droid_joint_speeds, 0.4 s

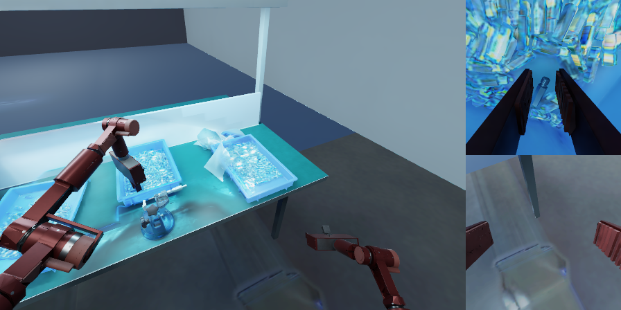R joints 117 -78 -88 -77 17 51 -7, 631 -379 -182, 66 3 -75, 1 -100 -2, 92. L joints 7 88 -64 -33 -27 100 28, 732 406 20, 0 -1 -100, -65 -76 1, 20. Base. Camera 138 -1 644, 79 0 -61, 0 -100 0

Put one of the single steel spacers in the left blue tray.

[0.00, 0.00, 0.00, 0.00, 0.00, 0.00, 0.00, 0.00, 0.01, 0.00, 0.00, 0.01, 0.00, -0.02, 0.00, 0.81, 0.000, 0.000, 0.000]
